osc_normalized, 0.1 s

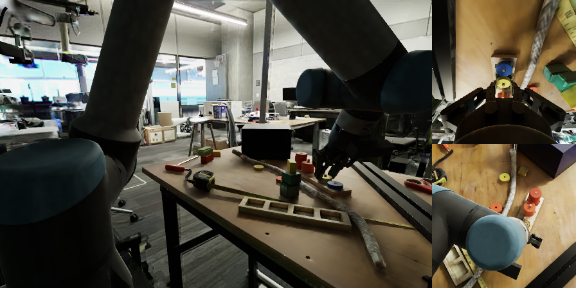R 591 -59 40, 22 41 -88, -89 46 0, 33. Camera -1 -319 250, 61 76 -21, 78 -63 -2

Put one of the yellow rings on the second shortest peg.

[0.000, 0.000, 0.000, 0.000, 0.000, 0.000, -0.10]
